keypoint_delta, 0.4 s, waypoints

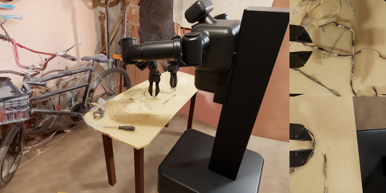R 228 729 1414, 7 99 -8, -61 -2 -79, 20. L 65 713 1255, 0 99 10, 100 0 -2, 21. Camera 765, 0 50 86, 100 0 0

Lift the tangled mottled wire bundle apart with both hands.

R492505517482500524519500500 L472502525500502498492501482
